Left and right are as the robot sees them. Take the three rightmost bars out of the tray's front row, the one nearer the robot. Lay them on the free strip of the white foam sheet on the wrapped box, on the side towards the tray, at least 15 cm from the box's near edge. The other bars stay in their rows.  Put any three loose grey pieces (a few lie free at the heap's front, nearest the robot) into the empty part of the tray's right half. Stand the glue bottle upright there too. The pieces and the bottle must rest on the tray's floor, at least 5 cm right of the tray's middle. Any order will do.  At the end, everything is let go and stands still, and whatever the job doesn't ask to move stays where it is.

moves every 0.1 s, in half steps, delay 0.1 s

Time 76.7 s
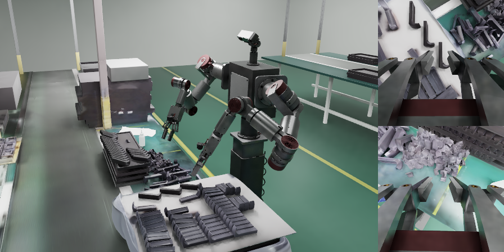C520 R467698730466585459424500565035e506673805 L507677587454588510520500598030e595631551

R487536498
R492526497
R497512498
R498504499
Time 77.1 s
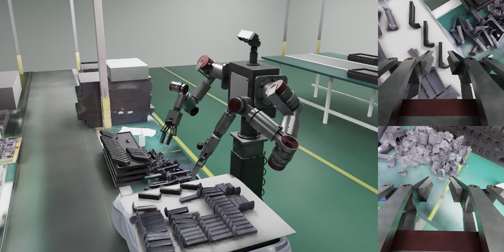C520 R465704730466584458423501564035e508675810 L507677587454588510520500598030e595631551

hold
hold
hold
R495512497
R490522490
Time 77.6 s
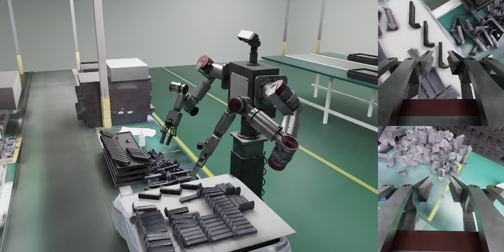C520 R465705730466584458423501564035e509675810 L507677587454588510520500598030e595631551

R484538484500500500494
R478548479500500500494
R483542483
R488532486
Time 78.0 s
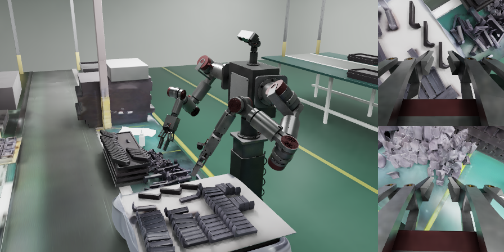C520 R461713727466584458423500564030e510676811 L507677587454588510520500598030e595631551

R493522490
R494518491
R496510495500498500470
R500504497500498500470
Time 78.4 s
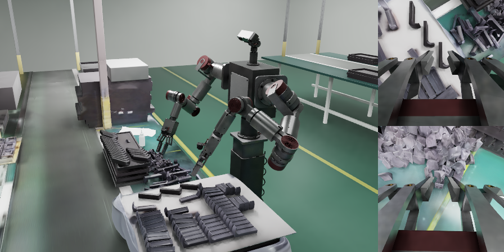C520 R459717725466584458423500564025e511676811 L507677587454588509520500598030e595631551

R500500500500500500481
R500500500500500500481
R500500500500500500481
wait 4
R509498511
R518496520
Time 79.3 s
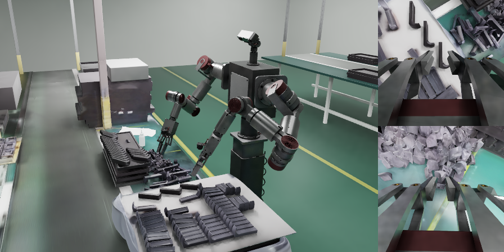C520 R459717725466584458422500563020e511676812 L507677587454588510520500598030e595631551

R518482523
R515468520
R504436512
R493410507
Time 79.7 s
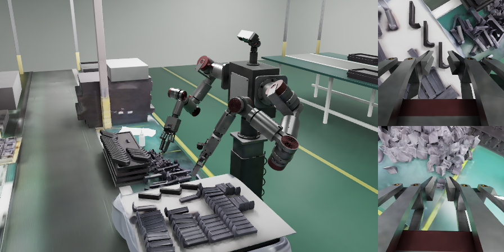C520 R463713729466585459422500563020e510676813 L507677587454588510520500598030e595631551

R454406509497510500490
R422414516497518500490
R399424521499524502490
R385430526499526502490
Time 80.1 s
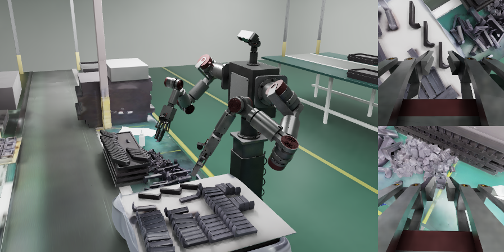C520 R453696732463585461428501569020e500669805 L507677587454588510520500598030e595631551

R381438523499526502490
R377442518499528502490
R385462489500518503490
R395480465500508503490
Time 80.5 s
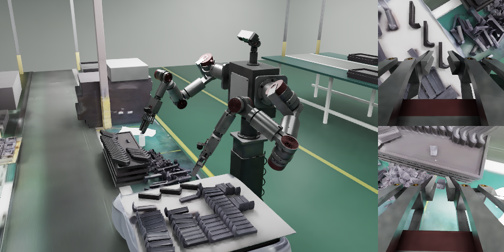C520 R425684735456584469443500582020e488657798 L507677587454588509520500598030e595631551

R414498451
R431508446
R457518460
R476524475
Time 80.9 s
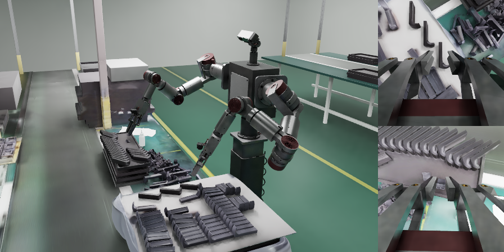C520 R411686726455584470445500583020e484650793 L507677587454588509520500598030e595631551

R490528490
R498526496
R500514500
R502504501
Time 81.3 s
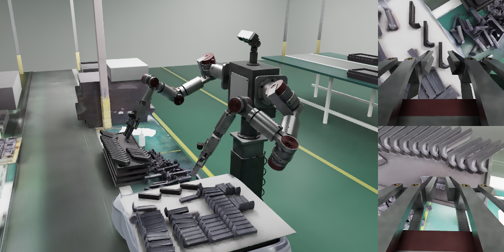C520 R409690725455584470444500583020e484651792 L507677587454588510520500598030e595631551

hold
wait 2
R500500500498500499514
R500500500500500500512
R500500500500500500510
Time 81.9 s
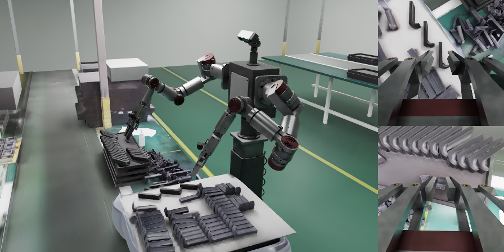C520 R409690725455584469444500583025e484651793 L507677587454588510520500598030e595631551

hold
R507488505
R511478508e507500490
R530460524e508504496
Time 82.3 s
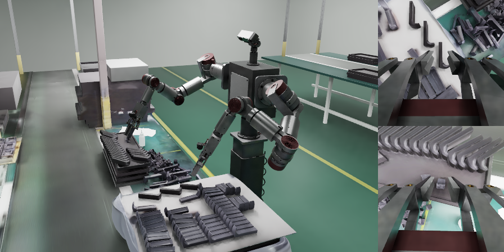C520 R410689725455584469444500583030e484651793 L507677587454588509520500598030e595631551

R548446536
R558456546
R561472549
R578496529501494498500
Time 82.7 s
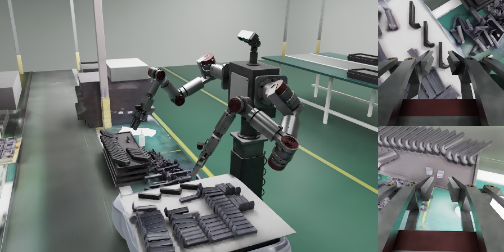C520 R422679734455584469444500583030e487654794 L507677587454588509520500598030e595631551

R591510506500488500500
R604526478500482500500
R612536460501480498500
R616538450501478498500
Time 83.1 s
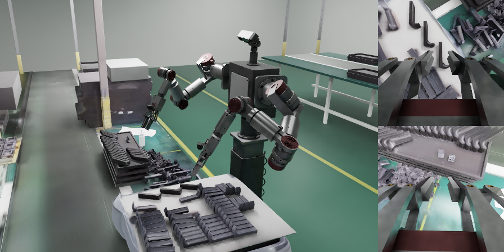C520 R442683731458584465436500576030e493661795 L507677587454588509520500598030e595631551

R615538449500478500500
R615538449500478500500
R615538449500478500500
R614538451501478498505
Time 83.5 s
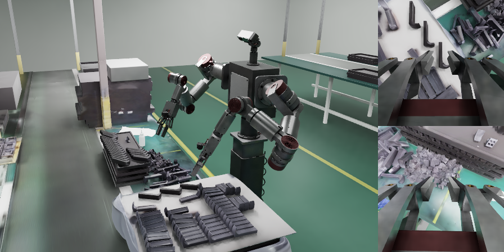C520 R462689722463584460426500567030e503667793 L507677587454588509520500598030e595631551

R614538451501478498505
R593534456498480499500
R577534461498482499500
R542540469500486500500
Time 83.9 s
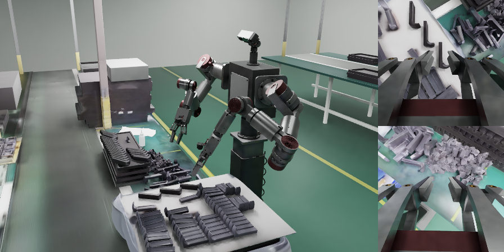C520 R484697712471584454416500554033e513672793 L507677587454588509520500598030e595631551

R517544473500490500500e502510518
R500536483e493506517
R494524491500496500500
R496512495
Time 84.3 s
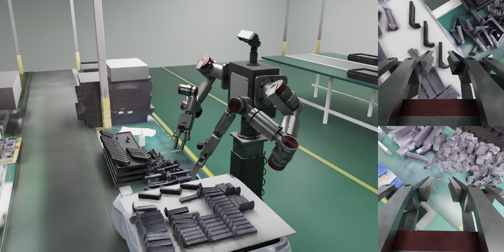C520 R486704707473584452413501550033e514673795 L507677587454588509520500598030e595631551

R500504500
hold
hold
R499512492
R496522485
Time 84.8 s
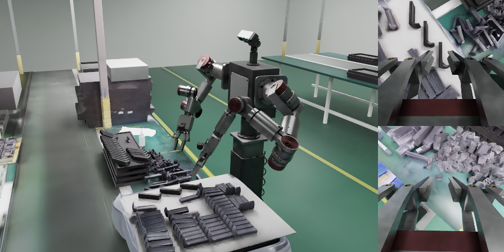C520 R486705707474584452413501549033e514674796 L507677587454588509520500598030e595631551

R495536477
R492548470
R491542474
R492532484
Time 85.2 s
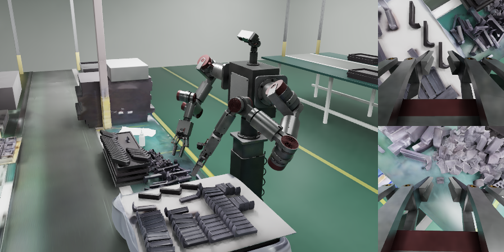C520 R484714701474584452413501549033e516675797 L507677587454588509520500598030e595631551

R494522488
R494518491
R497510493500500500467
R500504497502500501467
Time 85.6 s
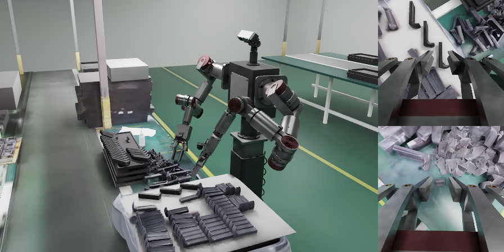C520 R483717700474584452413501549028e516675797 L507677587454588509520500598030e595631551

R500500500500500500477
R500498500500500500485
R499500502500500500485
R500500500500500500485
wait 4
R500484503
R504470505
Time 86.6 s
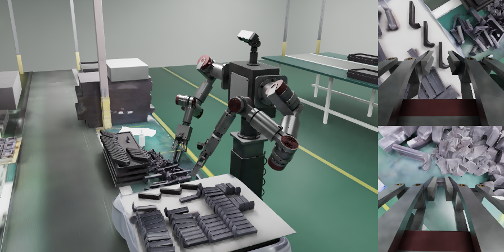C520 R483717700474584453413500549015e516674796 L507677587454588509520500598030e595631551

R502442511
R500420520
R473422535500506500490
R445434547500512500490
